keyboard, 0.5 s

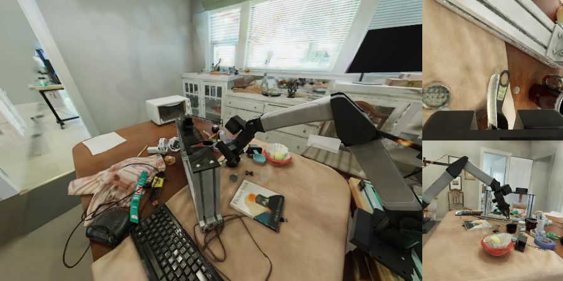R 96 427 554, -43 87 22, -59 -46 67, 10. Camera 516, -1 51 86, 100 1 0

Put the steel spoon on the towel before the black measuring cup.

> d32 f38 s17 k2 q2 l2 x10
